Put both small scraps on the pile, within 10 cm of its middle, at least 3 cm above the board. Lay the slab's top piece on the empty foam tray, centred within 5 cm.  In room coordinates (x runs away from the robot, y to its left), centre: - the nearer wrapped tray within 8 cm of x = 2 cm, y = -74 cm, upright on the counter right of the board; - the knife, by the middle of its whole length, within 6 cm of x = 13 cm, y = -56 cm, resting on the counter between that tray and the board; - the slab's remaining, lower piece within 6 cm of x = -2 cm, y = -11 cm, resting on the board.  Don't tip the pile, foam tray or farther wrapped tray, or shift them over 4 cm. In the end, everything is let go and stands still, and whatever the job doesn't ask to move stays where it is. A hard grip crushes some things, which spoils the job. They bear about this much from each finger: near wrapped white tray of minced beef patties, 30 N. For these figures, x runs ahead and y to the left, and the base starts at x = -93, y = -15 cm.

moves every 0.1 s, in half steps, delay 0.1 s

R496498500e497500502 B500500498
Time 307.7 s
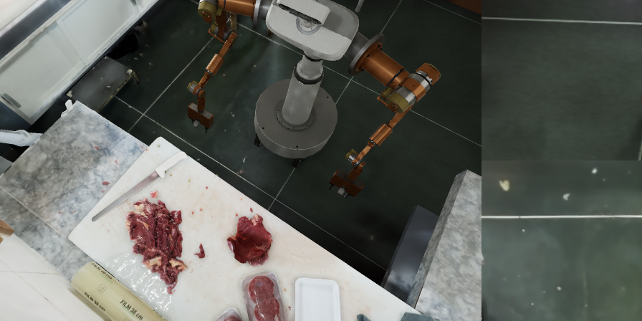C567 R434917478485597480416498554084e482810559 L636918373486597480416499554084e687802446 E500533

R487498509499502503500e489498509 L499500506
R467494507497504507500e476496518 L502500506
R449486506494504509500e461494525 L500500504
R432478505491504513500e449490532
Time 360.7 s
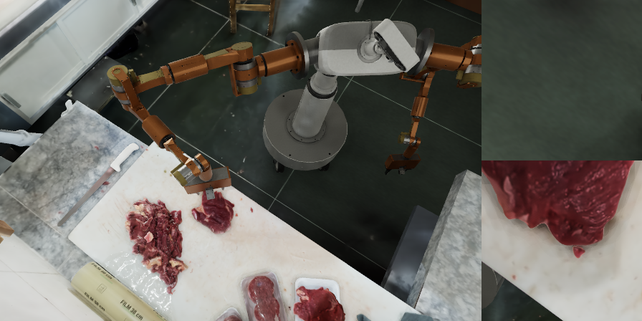C567 R469774334500600500402500481085e408703391 L722918403500597476400499497084e723802492 E453540

R499474430490502503500e517482464
R500460396485502507500e528476448
R504448368482502506500e540472431
R513440351481502505500e551470420
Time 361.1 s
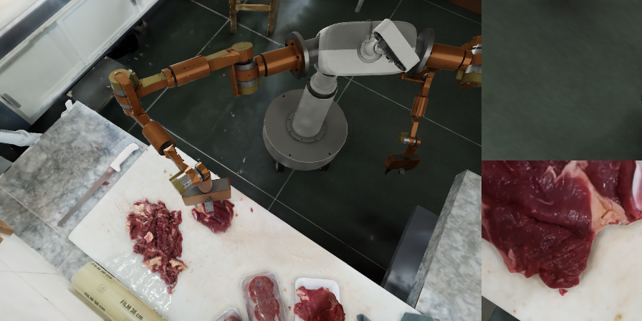C567 R469766314496599490402495482085e414699381 L722918403500597476400499497084e723802492 E453540

R524432339480502503500e563470411
R537430332480502503500e575474404
R550432332480502503500e587480400
R563440340483502501500e598486401
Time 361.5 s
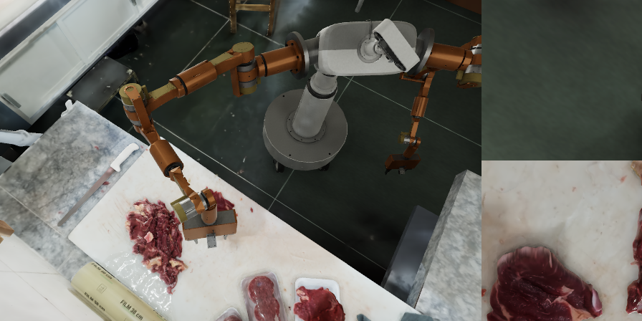C567 R475751279493596474402490486085e429694363 L722918403500597477400499497084e723802492 E453540

R576452350485502497500e605494403
R585468365489502496500e613504410
R589488383495502494500e617512416
R591508402499502493500e616518428
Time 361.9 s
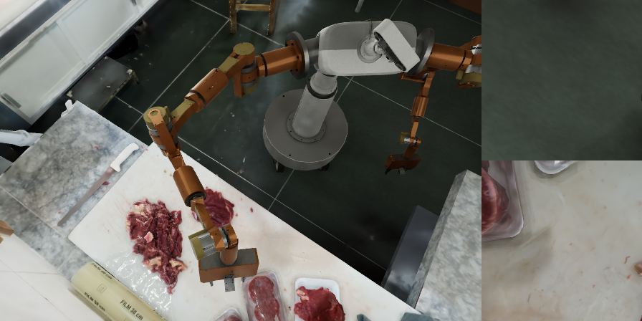C567 R491743249496594466401492489085e451694344 L722918403500597477400499497084e723802492 E453540

R588526421502502493500e613522440
R587540443505502494500e606526451
R581550460508500494500e596528461
R570554473509500495500e586526471
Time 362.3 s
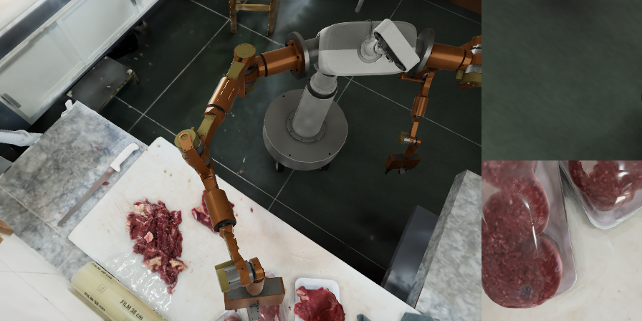C567 R509750236500595469401497490085e473699333 L722918403500597477400499497084e723802492 E453540

R556550484509502495500e570522479
R542540493508500497500e549516488
R524524499e526510495
R511510501e507504499
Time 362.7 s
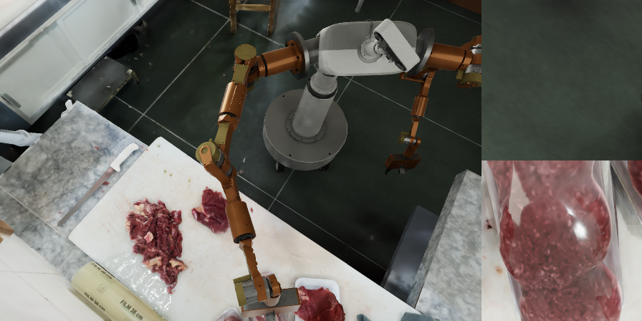C567 R517758233502596474401499490085e484702329 L722918403500597477400499497084e723802492 E453540

hold
hold
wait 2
R499512498e497506500
R499534498e494518499
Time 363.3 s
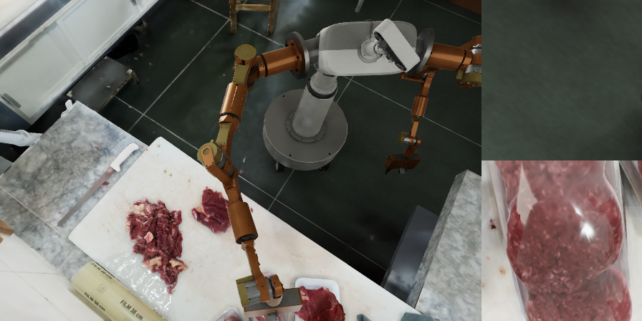C567 R519759233502596474401499490085e485703329 L722918403500597477400499497084e723802492 E453540

R500540500e492522499
R500520500e497512500
hold
hold
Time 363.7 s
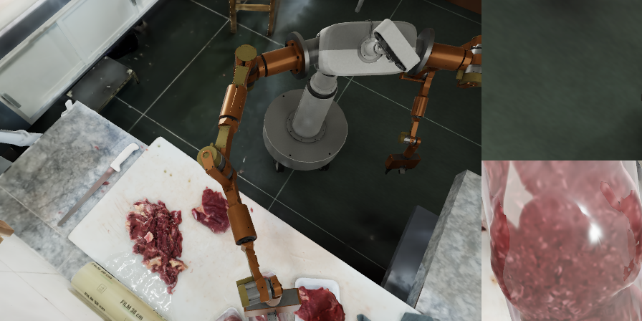C567 R519765233502597474401499490085e484707329 L722918403500597477400499497084e723802492 E453540

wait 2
R498514501e496508501
R496544501e487522500
R493550501e486524501
R497530502e493514501
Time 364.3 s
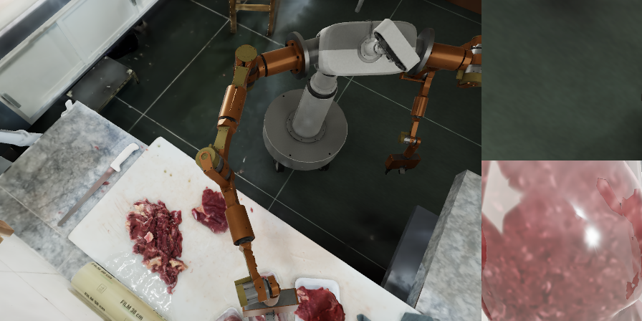C567 R518769233502596473401500490085e483708329 L722918403500597477400499497084e723802492 E453540

R500508500
hold
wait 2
R500500500500500500495
R500500500500500500495
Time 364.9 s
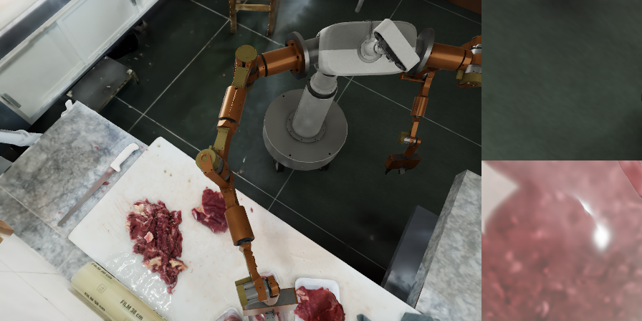C567 R518772233502596474401499490083e482710329 L722918403500597477400499497084e723802492 E453540

R500500500500500500493
R500500500500500500493
R500500500500500500495
hold
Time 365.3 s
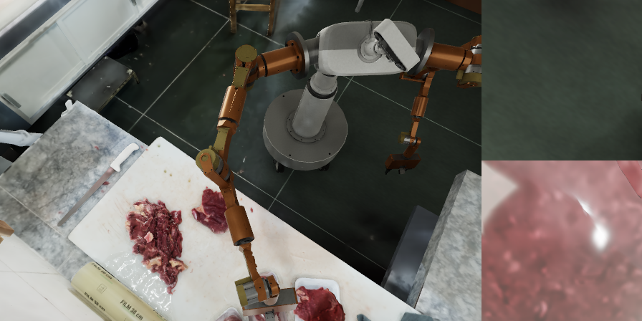C567 R518772233502596474401499489077e483709329 L722918403500597477400499497084e723802492 E453540

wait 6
R499450496e512480499
R499360496e536438500
R501348502e537428502
R507412502e518458504
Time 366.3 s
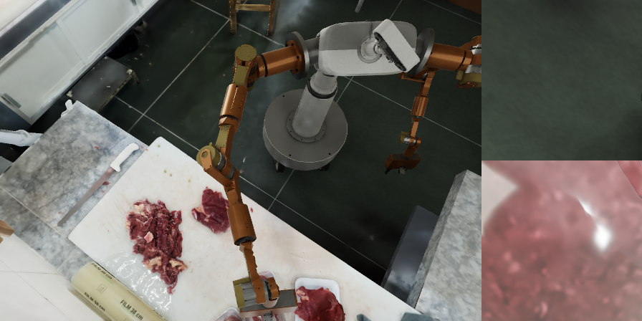C567 R516752233501597474400499490077e486704329 L722918403500597477400499497084e723802492 E453540

R506476501
R500494500
R500496500
R502496499
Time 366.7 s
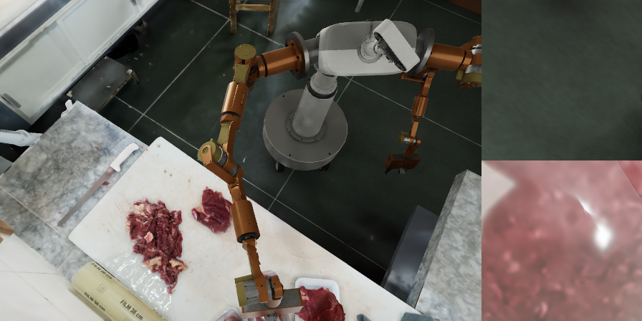C567 R517751233501597475400499490077e488700329 L722918403500597477400499497084e723802492 E453540

R500496500
R500496500
R500496500
hold
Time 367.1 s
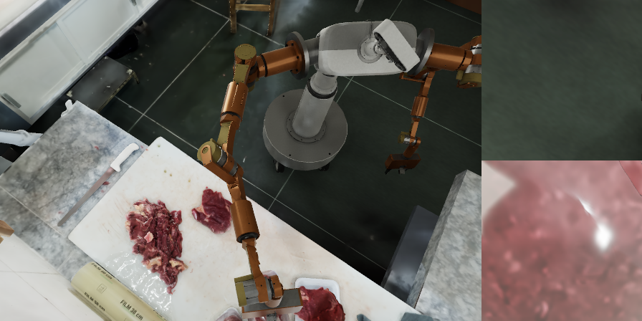C567 R517751233501597475401499490077e486701329 L722918403500597477400499497084e723802492 E453540

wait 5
R491482512502498499500e482502503
R467446539e445508507
R436414557499498498500e415514515
R433424547e428510515
R462466519e469502509
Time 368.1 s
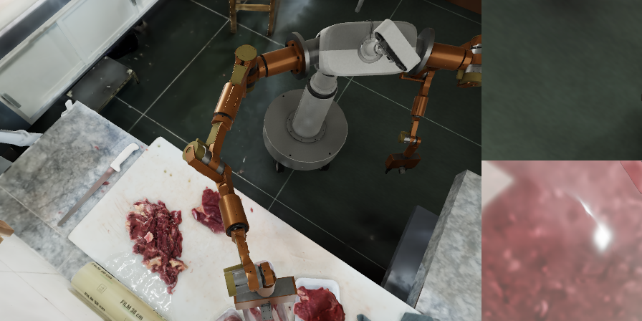C567 R510739241503597475401500488077e479702330 L723918404500597477400499497084e723802492 E453540

R491492505
hold
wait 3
R490498500e494498502
R456498502500498503500e473500508
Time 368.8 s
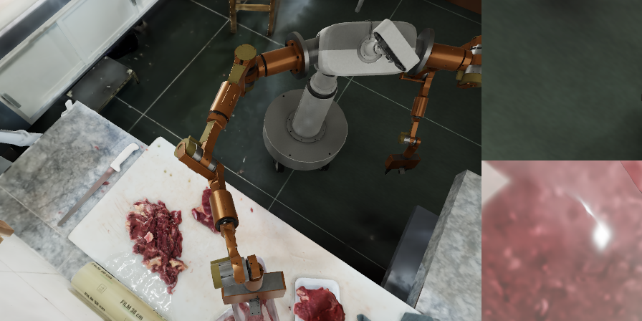C567 R505737243503597475401500489077e472703332 L722918403500597477400499497084e723802492 E453540

R411500509e448500518
R362502518501498502500e418500531
R322506531504496502500e397500543
R292508548504496502500e382500560
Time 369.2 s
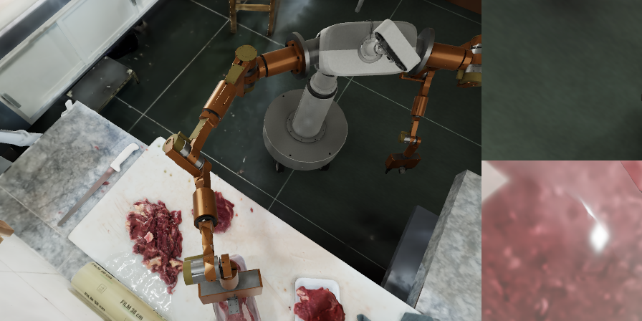C567 R481738246502597477401498484077e458703338 L723918404500597477400499496084e723802493 E453540

R269508570504496502500e368502578
R253508595504496502500e363504597
R245510621504496499500e363504617
R249512649503494498500e368504636
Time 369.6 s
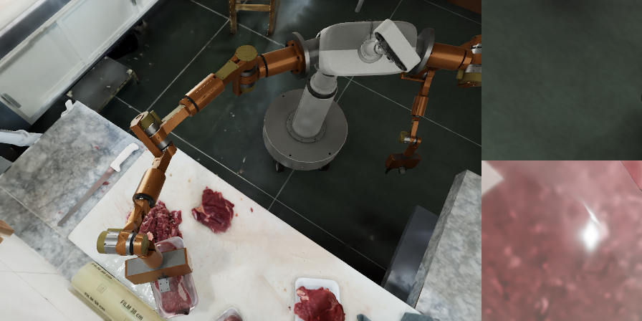C567 R431740264502598480402498478077e432704357 L723918404500597477400499496084e723802493 E453540

R257512676502494499500e377506655
R274512698502494499500e392506668
R294514715500494497500e411506676
R323514723498494497500e430508682
